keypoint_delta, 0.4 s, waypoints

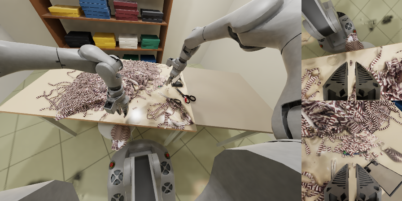R 202 528 636, -16 98 13, 64 0 77, 29. L -137 542 314, 0 100 0, -97 0 24, 30. Base. Head -10 51. Camera 592, 7 77 63, 100 -9 0

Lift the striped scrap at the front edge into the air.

R501500500495499496501500503 L502499511495500501504500499 B500500500 E500499
